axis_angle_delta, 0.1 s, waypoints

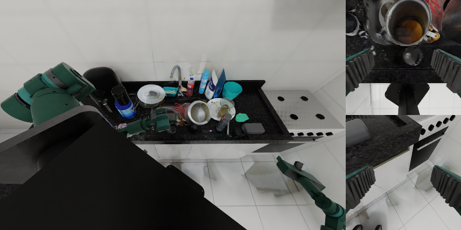R 562 -455 99, 75 2 -66, 2 -100 -1, 80. L 354 321 161, 32 21 -92, 57 -82 1, 80. Base. Head 34 56. Camera 50 45 846, 46 32 -83, 56 -83 -1

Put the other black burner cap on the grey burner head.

right position: 0.0 0.0 0.0; rotation: 0.49 0.39 -0.78 0.3
left position: -1.4 1.5 3.7; rotation: 0.58 -0.82 0.00 11.0
base: 0.0 0.0 0.0
head: -0.2 0.0
